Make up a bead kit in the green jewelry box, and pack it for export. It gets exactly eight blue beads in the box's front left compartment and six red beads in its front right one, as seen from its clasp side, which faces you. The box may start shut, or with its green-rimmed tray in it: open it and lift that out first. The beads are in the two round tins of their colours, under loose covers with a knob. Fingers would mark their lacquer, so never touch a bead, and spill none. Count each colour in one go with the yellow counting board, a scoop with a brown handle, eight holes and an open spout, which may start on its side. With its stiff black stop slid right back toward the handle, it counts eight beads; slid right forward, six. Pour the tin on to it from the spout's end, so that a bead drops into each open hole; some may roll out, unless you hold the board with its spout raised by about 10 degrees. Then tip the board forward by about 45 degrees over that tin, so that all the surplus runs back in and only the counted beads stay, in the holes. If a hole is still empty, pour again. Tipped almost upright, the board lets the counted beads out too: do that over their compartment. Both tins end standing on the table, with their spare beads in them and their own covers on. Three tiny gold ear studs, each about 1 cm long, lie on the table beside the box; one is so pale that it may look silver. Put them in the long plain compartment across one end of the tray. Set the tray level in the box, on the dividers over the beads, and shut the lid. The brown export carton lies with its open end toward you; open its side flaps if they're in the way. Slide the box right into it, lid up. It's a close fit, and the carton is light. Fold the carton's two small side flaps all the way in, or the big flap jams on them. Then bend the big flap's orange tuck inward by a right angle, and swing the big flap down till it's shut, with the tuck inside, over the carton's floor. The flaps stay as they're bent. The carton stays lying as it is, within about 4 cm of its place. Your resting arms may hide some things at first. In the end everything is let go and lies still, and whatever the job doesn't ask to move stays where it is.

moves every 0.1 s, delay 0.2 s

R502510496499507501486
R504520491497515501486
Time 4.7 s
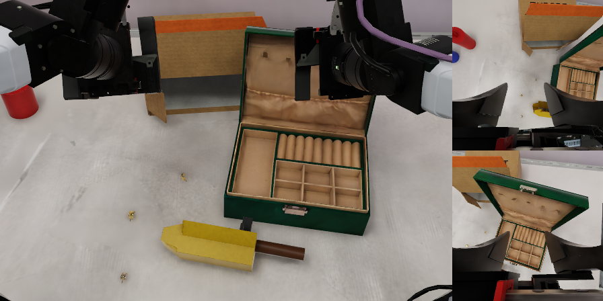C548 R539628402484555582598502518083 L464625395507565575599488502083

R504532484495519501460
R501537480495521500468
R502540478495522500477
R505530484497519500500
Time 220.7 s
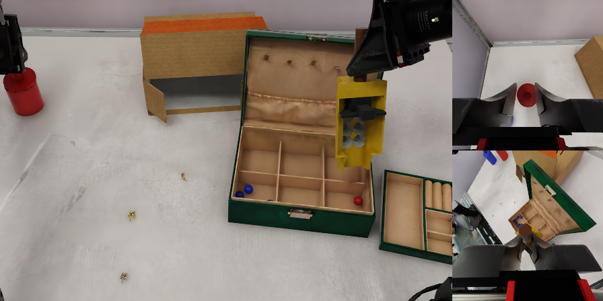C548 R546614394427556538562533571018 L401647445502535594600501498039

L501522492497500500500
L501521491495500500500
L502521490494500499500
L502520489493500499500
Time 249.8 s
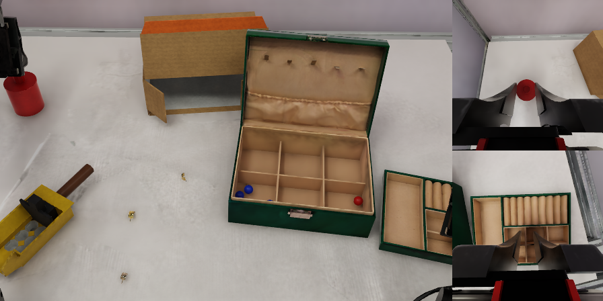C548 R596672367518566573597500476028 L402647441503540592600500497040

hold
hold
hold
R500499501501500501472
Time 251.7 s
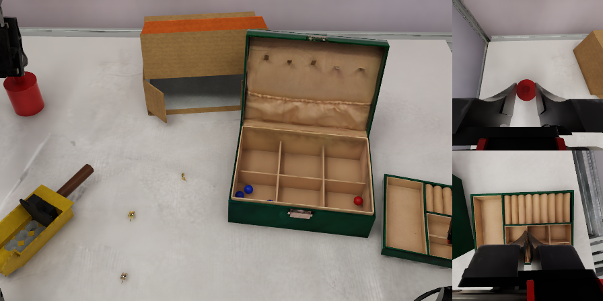C548 R595671364515569570598501478003 L402647441503540592600500497040

R506443501501508499497
R501447502502511499497
R487456507502510499497
R477462512503509499497
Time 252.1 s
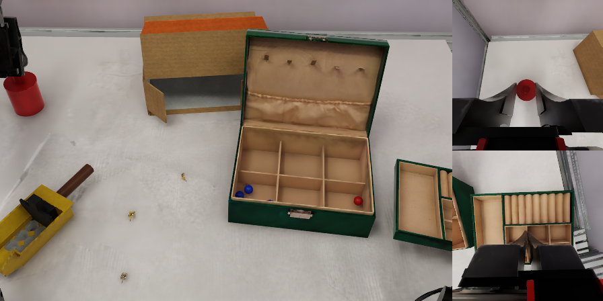C548 R597656362519571568596500473003 L402647441503540592600500497040

R470466517504507498497
R470468518506507498497
R483472515506509498497
R485470519509510500497
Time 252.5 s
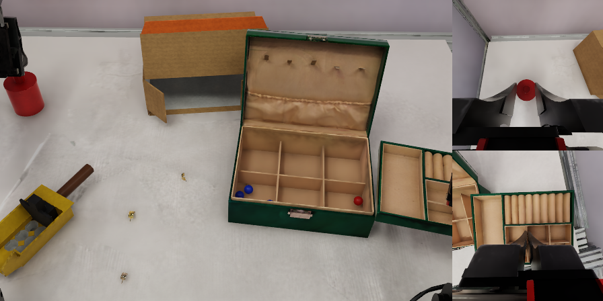C548 R585650366517571568597499477003 L402647441503540592600500497040

R484467523512510501497
R478465528514508501497
R468466530515505502497
R466467532516506503497
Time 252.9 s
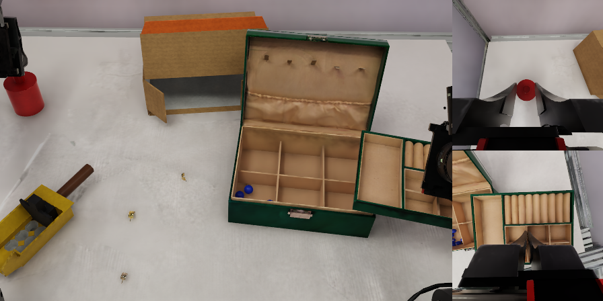C548 R579647368518570569597499475003 L402647441503540592600500497040

R464468533516506504497
R473468530515507504497
R472472529515507504497
R469476527514507504497
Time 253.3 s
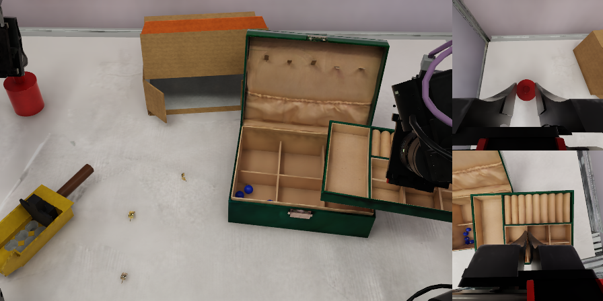C548 R565646374515568572598500479003 L402647441503540592600500497040

R460478528514505505497
R465478526512505505497
R465481527512505505497
R466483527513505505497
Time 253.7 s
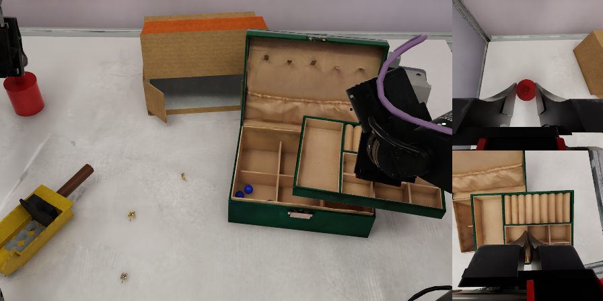C548 R555648377514567573598500481003 L402647441503540592600500497040

R463486526512504505497
R464487524511504505497
R475481522511505505497
R481481519510503504497
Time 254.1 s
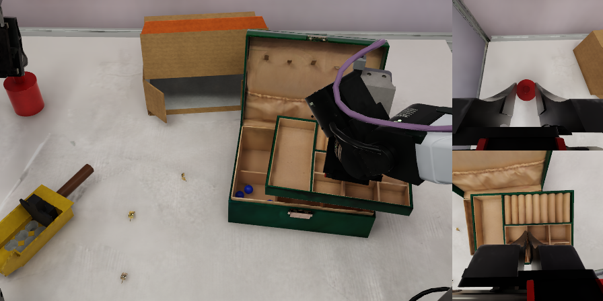C548 R547651379513566574598500482003 L402647441503540592600500497040

R485483515508502503497
R486487512506500501497
R485490511504500500497
R486489511504500500497
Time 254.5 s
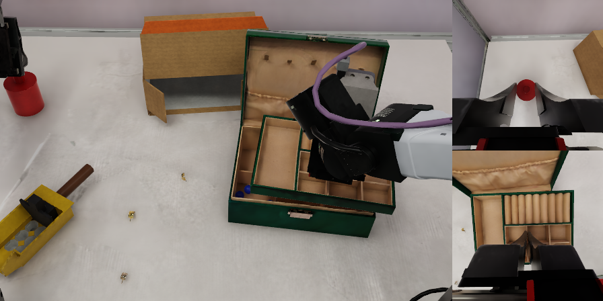C548 R542653381512566574599501483003 L402647441503540592600500497040

R486487511505499501497
R486487510505499501497
R486487510505499501497
R486489510504498501497
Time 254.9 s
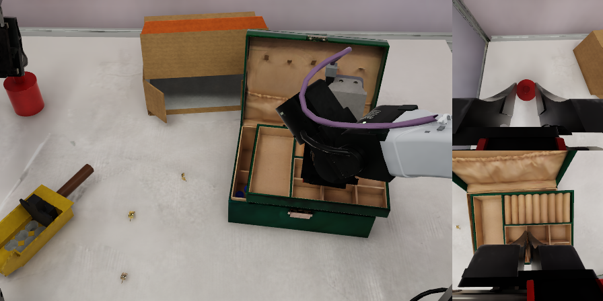C548 R540655381512567573599498485003 L402647441503540592600500497040

R488487510504499501497
R489484511505499502497
R489483511505500502497
R489482511506500502497
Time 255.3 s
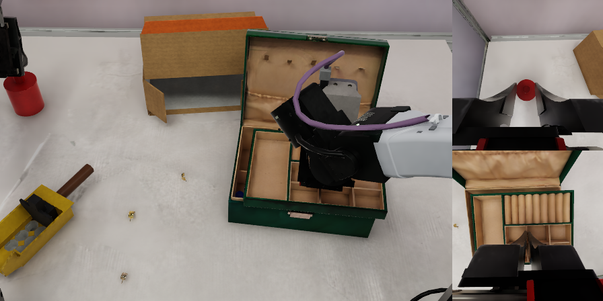C548 R540657380512568572599497486003 L402647441503540592600500497040

R489482511506500502497
R489482510506500502497
R492484510505500502497
R496489507504501501497
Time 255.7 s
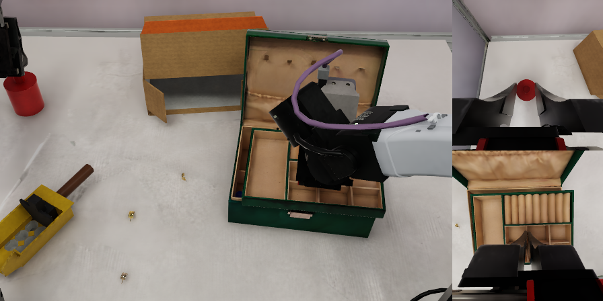C548 R538655381511567573599498487003 L402647441503540592600500497040

R502496504
R504499502
R503500501
R502501500
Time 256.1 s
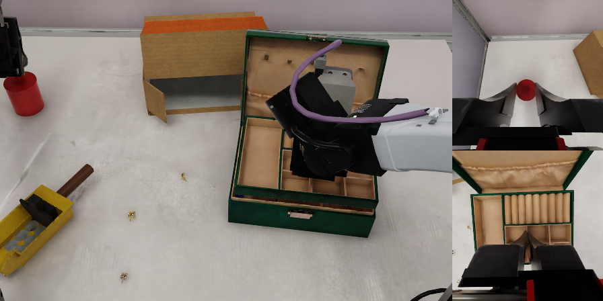C548 R536653383509565575599501487003 L402647441503540592600500497040

hold
hold
hold
hold
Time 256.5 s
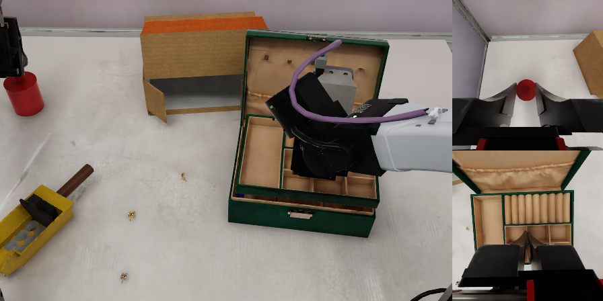C548 R536653383511564576599500486003 L402647441503540592600500497040

R497505503500498501497
R493509507500497503497
R494512507500498503497
R496515504500499502497
R500515500
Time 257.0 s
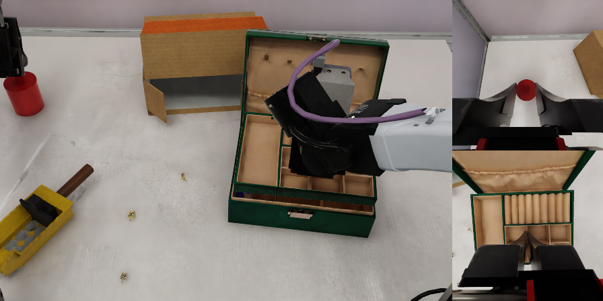C548 R535653385509563577599501488003 L402647441503540592600500497040

R504516497
R506514495497500500497
R507513494496500499497
R507512493496500498497
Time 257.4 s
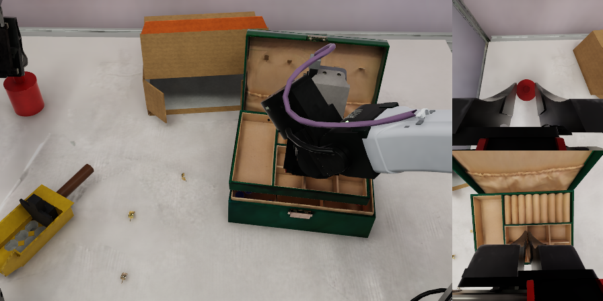C548 R534654386508562578599502488003 L402647441503540592600500497040

R508512492495500498497
R508512492495500498497
R508512492495500498497
R508512492495500498497
R508512492495500498497
R508512493495500498497
R506510494496500498497
R502506496497500500514
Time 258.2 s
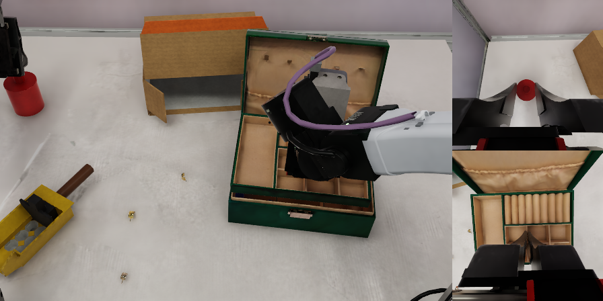C548 R535656385510563577599501487003 L402647441503540592600500497040

R499503497498499501509
R498501499499500501508
R498501499
hold
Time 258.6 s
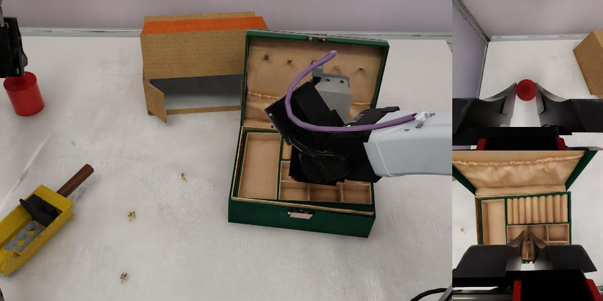C548 R536657384510564576599499487013 L402647441503540592600500497040

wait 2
R497502502501500502500
R495502504503500503500
R495505505503501503500
R495508505504502503500
R495508502502503501500
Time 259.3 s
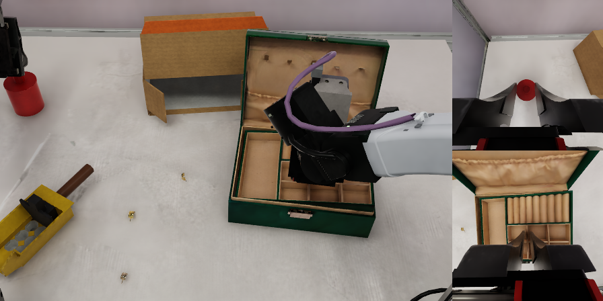C548 R536658384510565576599500487012 L402647441503540592600500497040

R496506500501504499500
R494502499501503498500
R492501498500502497500
R486501498
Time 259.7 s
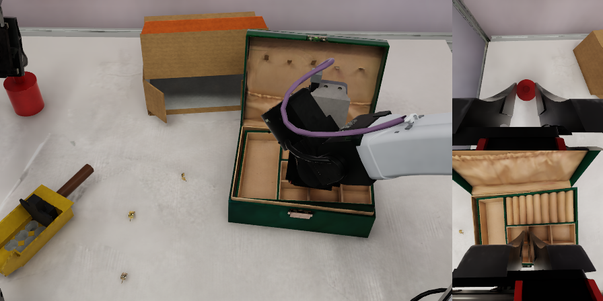C548 R536660385511565575599501485012 L402647441503540592600500497040

R480500499499499499500
R475499505499495503500
R470497510500491507500
R477496512500490508500
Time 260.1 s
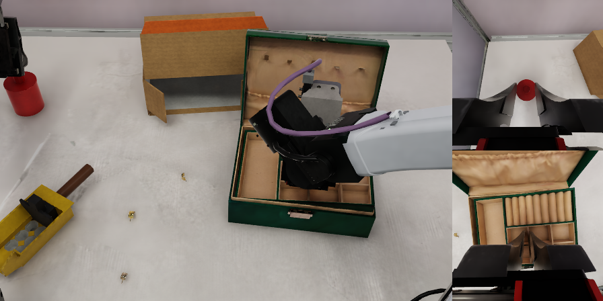C548 R535661385517564575598495482012 L402647441503540592600500497040

R482491516502491509500
R485488520504493509500
R488487522505494509500
R495488519505496507500
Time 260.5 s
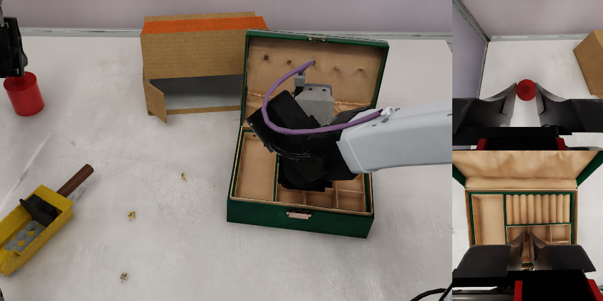C548 R534664386513568572599494488013 L402647441503540592600500497040

R502489516504498504500
R506486504504502501500
R510482493504506499500
R510474489505506499500
